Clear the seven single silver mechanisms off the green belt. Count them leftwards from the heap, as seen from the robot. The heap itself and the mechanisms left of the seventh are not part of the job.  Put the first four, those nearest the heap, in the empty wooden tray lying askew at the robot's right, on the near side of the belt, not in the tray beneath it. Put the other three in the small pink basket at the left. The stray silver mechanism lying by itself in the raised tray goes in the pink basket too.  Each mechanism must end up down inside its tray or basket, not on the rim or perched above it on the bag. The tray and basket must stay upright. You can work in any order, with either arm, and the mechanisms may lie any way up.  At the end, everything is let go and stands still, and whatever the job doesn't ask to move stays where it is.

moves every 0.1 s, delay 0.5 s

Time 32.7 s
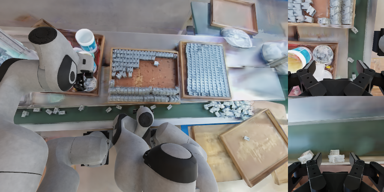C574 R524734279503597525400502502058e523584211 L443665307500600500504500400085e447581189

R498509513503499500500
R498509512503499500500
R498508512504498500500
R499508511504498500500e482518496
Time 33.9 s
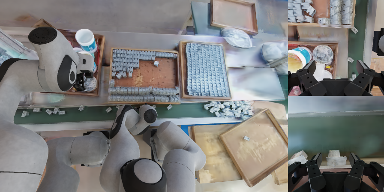C574 R525741284498597526400498498058e510596203 L443665307500600500504500400085e447581189

R500500503501500500460
R500500502501500500460
R500500500500500500460
hold
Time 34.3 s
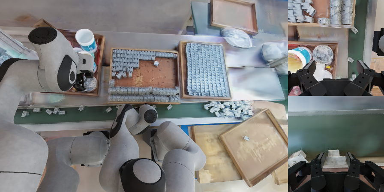C574 R524741285497596527400497497044e509596203 L443665307500600500504500400085e447581189

hold
hold
hold
hold
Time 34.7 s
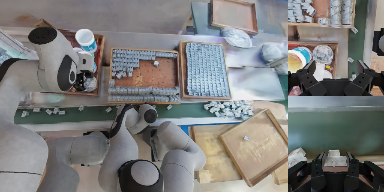C574 R524741286497596528400497497043e508597202 L443665307500600500504500400085e447581189

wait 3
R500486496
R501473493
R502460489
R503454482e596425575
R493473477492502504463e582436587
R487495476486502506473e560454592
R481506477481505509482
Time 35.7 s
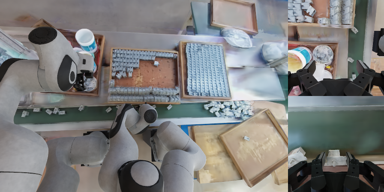C574 R524741286497596529400497497043e508598201 L443665307500600500504500400085e447581189

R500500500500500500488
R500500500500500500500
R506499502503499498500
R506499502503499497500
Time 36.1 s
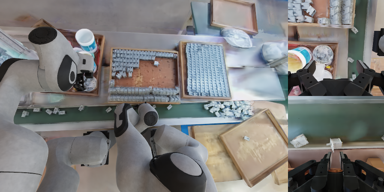C574 R521728288495594535400496496018e526583207 L443665307500600500504500400085e447581189

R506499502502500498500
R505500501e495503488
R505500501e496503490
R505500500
